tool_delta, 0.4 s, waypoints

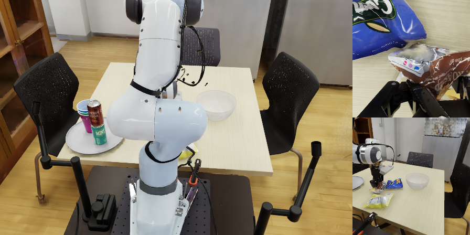R -76 893 1100, 0 100 0, 3 0 -100, 47. Camera 919, 0 60 80, 100 0 0

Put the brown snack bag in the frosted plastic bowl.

R513498436499500511460
